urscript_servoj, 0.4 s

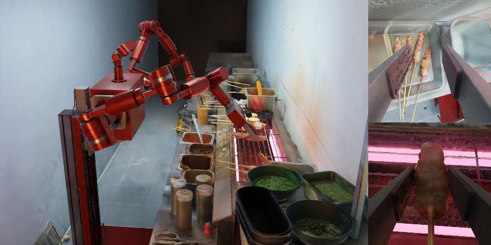R joints 22 86 -8 -61 80 71 56, 605 -158 287, 64 5 -77, 7 -100 -1, 35. L joints 111 -54 -48 -103 -30 -42 -101, 341 541 193, 37 -32 -87, -13 -95 30, 33. Camera 477 -1712 904, -10 93 -34, 99 11 0
servoj([0.3846, 1.4931, -0.1324, -1.0639, 1.3903, 1.2445, 0.9855]) # right
rq_move(160) # right
servoj([1.9331, -0.9359, -0.8445, -1.8044, -0.5182, -0.7364, -1.7616]) # left
rq_move(167) # left

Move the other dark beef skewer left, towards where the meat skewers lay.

servoj([0.3289, 1.5368, -0.1637, -1.0703, 1.3382, 1.2095, 1.0549]) # right
rq_move(174) # right
servoj([1.9295, -0.9364, -0.8505, -1.8046, -0.5206, -0.7338, -1.7602]) # left
rq_move(168) # left
